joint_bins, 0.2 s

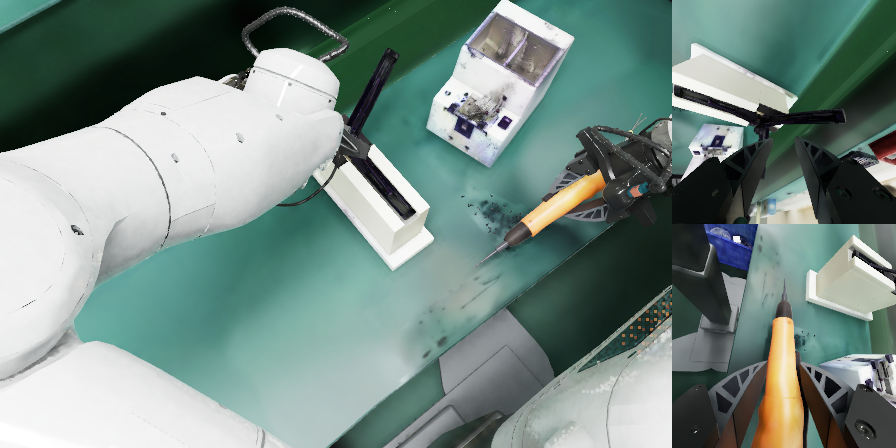R joints 27 47 -63 -127 -26 -11 50, 202 -273 84, 31 42 -85, 92 8 38, 34. L joints -21 -69 44 -104 68 -22 -16, 449 -23 193, 35 -35 -87, 84 53 13, 38. Camera 107 203 860, 31 -24 -92, -61 -79 0

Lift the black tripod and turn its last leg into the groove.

143 112 122 147 155 128 146 0 128 128 128 128 128 128 128 108
